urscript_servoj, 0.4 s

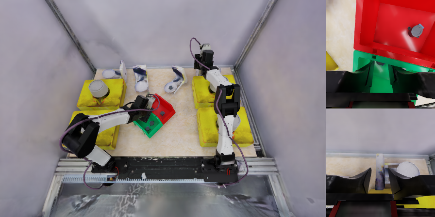R joints 5 136 113 -1 5 0, 667 -263 129, 91 -1 -41, 0 -100 4, 53. L joints -34 92 48 -11 -7 0, 304 123 31, 53 -20 -82, -50 -86 -11, 40. Camera -111 -23 857, 49 3 -87, 0 -100 -3
servoj([0.0865, 2.3659, 1.9731, -0.0199, 0.0921, -0.0079]) # right
rq_move(94) # right
servoj([-0.6004, 1.6106, 0.8312, -0.1996, -0.1297, 0.0045]) # left
rq_move(133) # left

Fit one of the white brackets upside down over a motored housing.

rq_move(214) # right
servoj([-0.6004, 1.6127, 0.8312, -0.1996, -0.1297, 0.0045]) # left
rq_move(255) # left
